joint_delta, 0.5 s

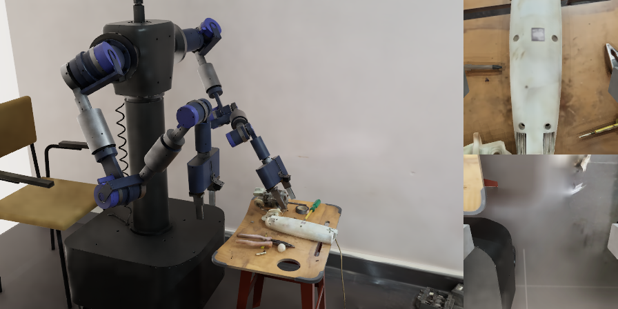R joints 119 -68 -67 -106 14 139 -4, 420 -473 287, 2 1 -100, 2 -100 -1, 89. L joints 48 107 -38 -53 4 73 -63, 564 -20 132, 52 -8 -85, -13 -99 1, 90. Camera 947 -1673 937, -33 88 -34, 94 35 0

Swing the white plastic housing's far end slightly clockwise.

R496500502499501497499500 L491502562645475360449499
